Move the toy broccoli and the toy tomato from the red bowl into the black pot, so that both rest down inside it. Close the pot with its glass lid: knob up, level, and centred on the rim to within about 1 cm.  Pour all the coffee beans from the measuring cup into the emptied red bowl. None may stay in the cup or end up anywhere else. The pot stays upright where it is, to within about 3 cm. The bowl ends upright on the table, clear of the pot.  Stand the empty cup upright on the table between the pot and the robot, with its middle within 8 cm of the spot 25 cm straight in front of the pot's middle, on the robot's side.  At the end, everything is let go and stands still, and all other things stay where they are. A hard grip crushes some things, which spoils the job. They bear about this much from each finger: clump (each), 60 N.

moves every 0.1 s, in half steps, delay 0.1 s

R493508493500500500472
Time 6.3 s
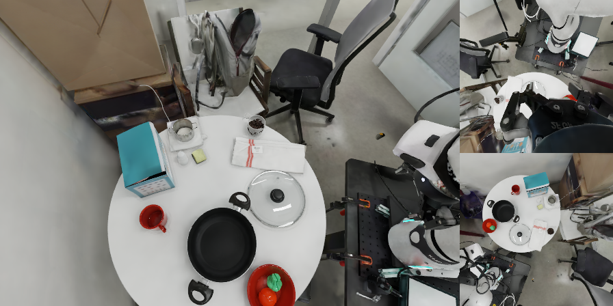C562 R595617289527596510502510400088e694549263

R488514486500500500472
R468538468500500500475
R450556450500502500485
R428582429502526502494
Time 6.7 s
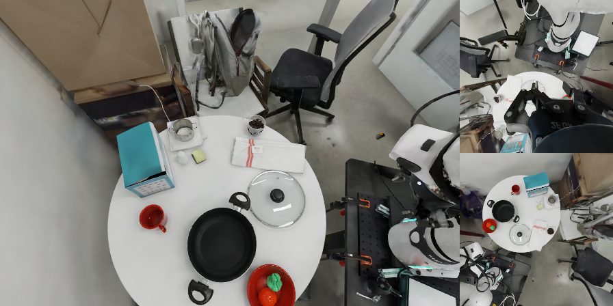C562 R593619287526596510503510401063e693549263

R414598415503548504500
R408604410505572507500
R410604412507584509500
R415596421507594511500
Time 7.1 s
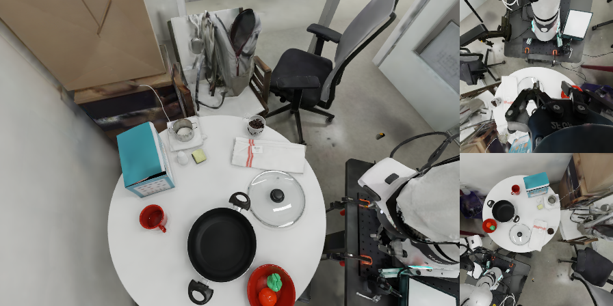C562 R581632275524597507481512403060e683545263

R420590430507596511500
R425582434507598511500
R429580437507600511500
R431580437508600513500
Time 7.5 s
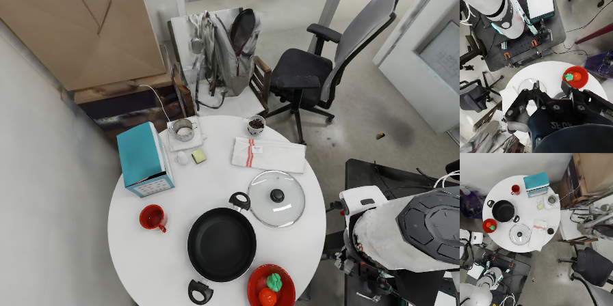C562 R570646264519598501438513422060e671542262

R433582437508600513500
R433586435506600513500
R435590436507600511500
R433598435505600511500
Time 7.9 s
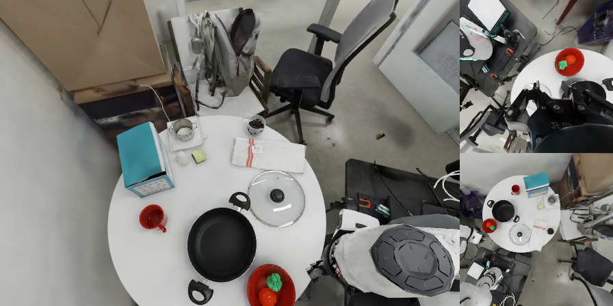C562 R558659254509600499406508467060e659541262

R431606435505598511500
R429622437505594511500
R427636437505588509500
R435642442501564504500
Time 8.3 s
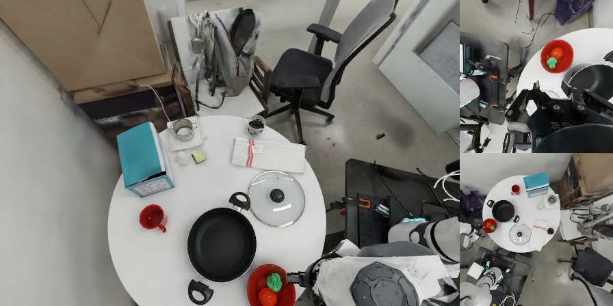C562 R550672246501600500400501508060e646542264

R440642446498540502500
R451626458494522497500
R460612467494512497500
R468584478496508498500
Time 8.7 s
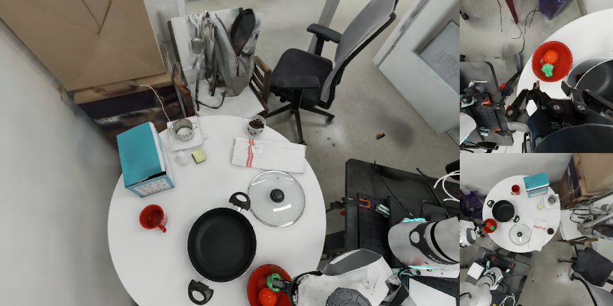C562 R544693239499600501404499529060e624548271

R475558487
R481532492
R485514494
R486504496
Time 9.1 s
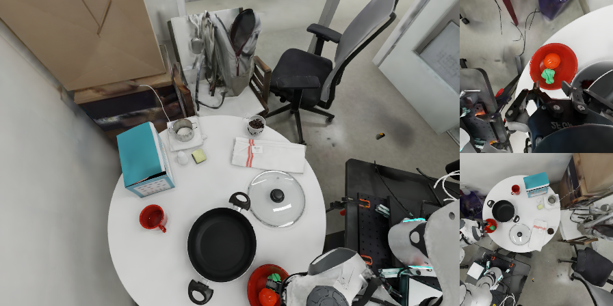C562 R543700238500600499405501530060e615552273

R488500499
R490500499
R490500501
R492502499
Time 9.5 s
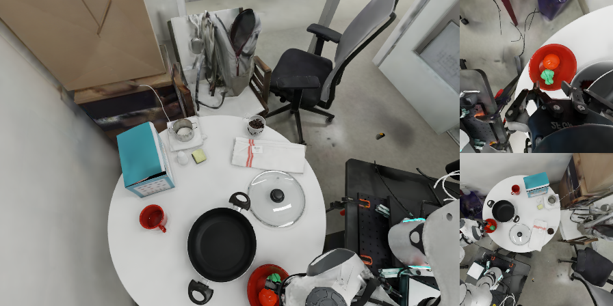C562 R542700237500600500405500530060e615553273

R496502500
hold
hold
hold
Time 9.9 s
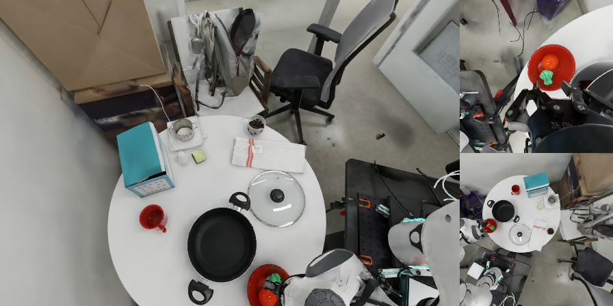C562 R541701237500600500405500531060e614553273

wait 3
R501508506
R501518510
R502544520
R501566524
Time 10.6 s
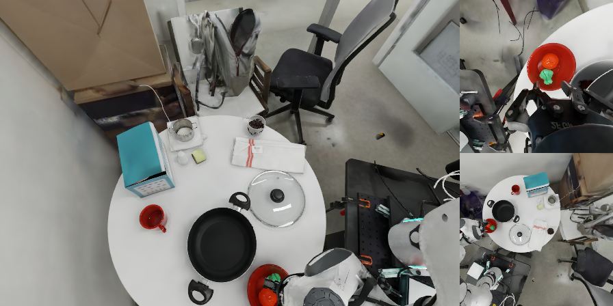C562 R541702239500600501405500531060e613554273

R500578520
R500582514
R498570504
R494556497
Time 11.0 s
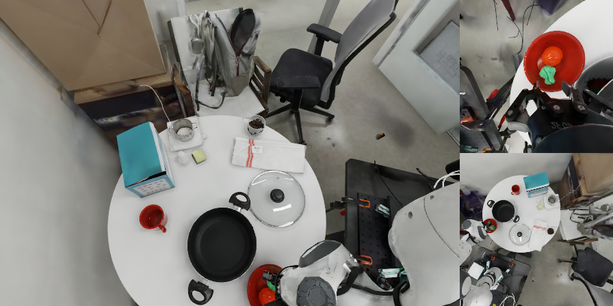C562 R542713243501600501405500531060e607559274

R493540493
R493530491
R493518493
R493508493
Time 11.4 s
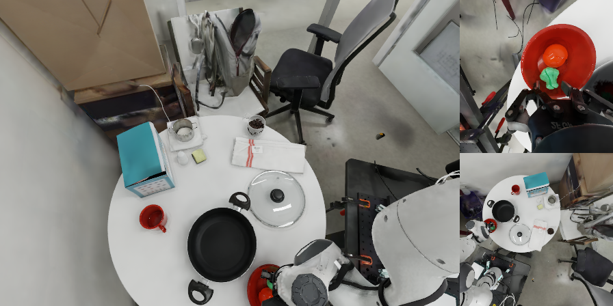C562 R542719243501600501405501531060e602562274

R495502495
R495498495
R497498496
R497498496
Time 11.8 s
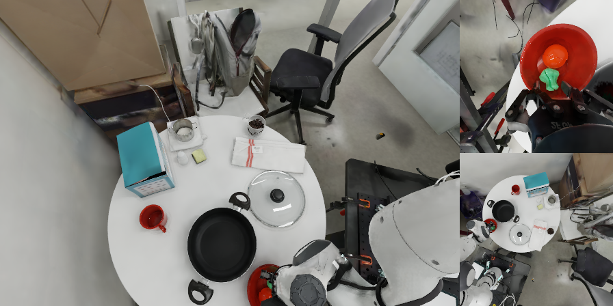C562 R542719243501600501405501531060e602563273

R499498496
hold
hold
hold
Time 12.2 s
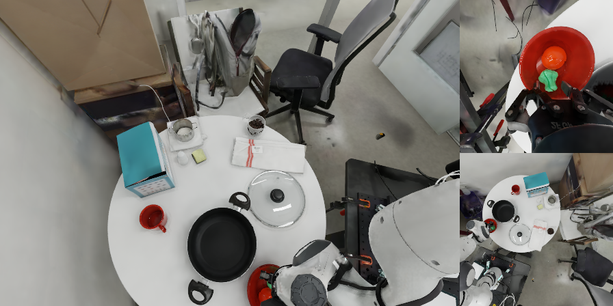C562 R541719242500600500405500531060e602563273

hold
hold
hold
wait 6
R500498502500500500460
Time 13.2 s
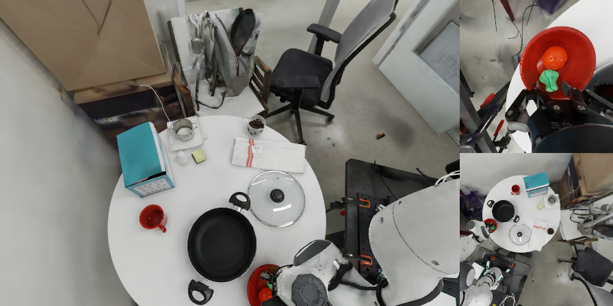C562 R541719242500600500405500531060e602563273

R500498502500500500460
R500498502500500500460
R500498502500500500460
R500498502500500500462
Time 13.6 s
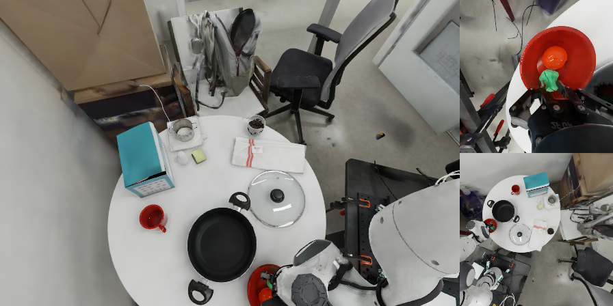C562 R541719242500600500405500531029e602563273

R500498500500500500471
R500498500500500500480
R500498500500500500480
R500498500500500500480
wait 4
R500486500
R500472500
R500432500500496500490
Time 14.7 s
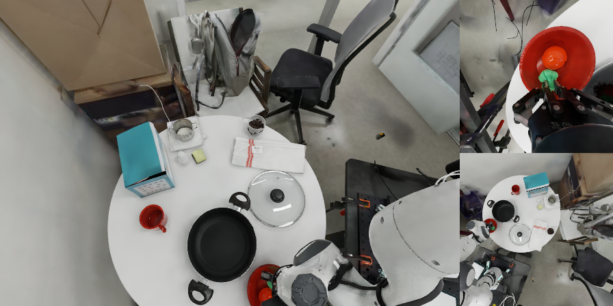C562 R541719242500600500405500531020e602562273

R504398502500492498490
R495356511502466496490
R483328522504442497490
R457336537504418499490
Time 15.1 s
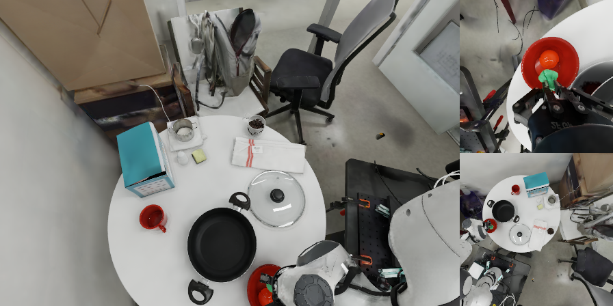C562 R538706241499600499403499524020e609557275

R436354549504406499490
R411398554502398496490
R391436553501396492490
R377478551497396490490
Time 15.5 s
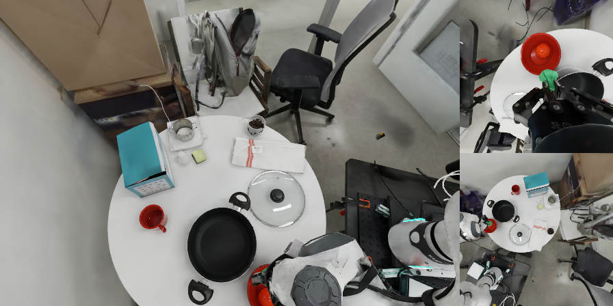C562 R527683250496600502404497472020e620550277

R365508550495394489490
R359550547495394489490
R357584545495396489490
R377626537495406491490
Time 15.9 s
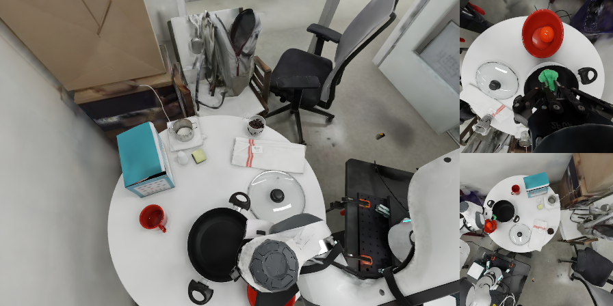C562 R509683259497600502431499428020e610558283

R396654528495414491490
R426664515497440492490
R445660503497462494490
R458632495496480498490
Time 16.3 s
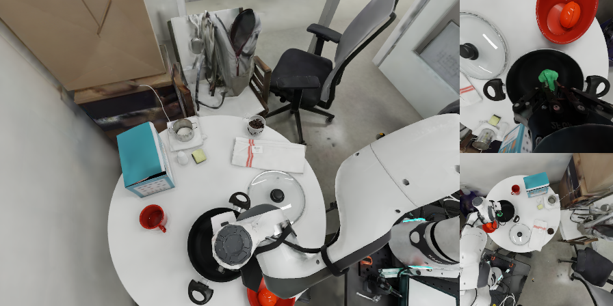C562 R500703264500600501458500409020e597572290

R467606490498488500490
R473574493500492500490
R476552497
R478532499
